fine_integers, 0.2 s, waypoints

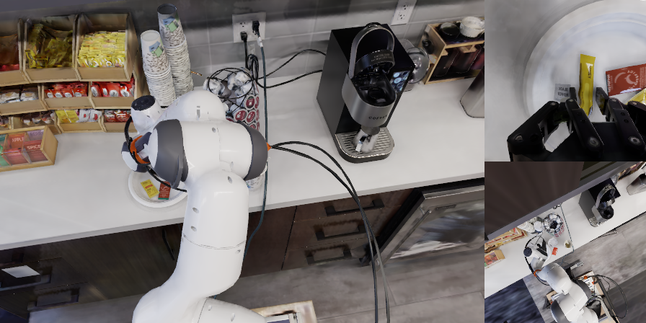R 597 128 17, 0 0 -100, -93 37 0, 29. Camera -147 -64 1078, 58 -6 -81, -12 -99 -1
59663,12803,1655,-17659,25936,-25,2944

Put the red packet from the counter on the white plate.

59216,12602,5984,-15154,27244,93,2923
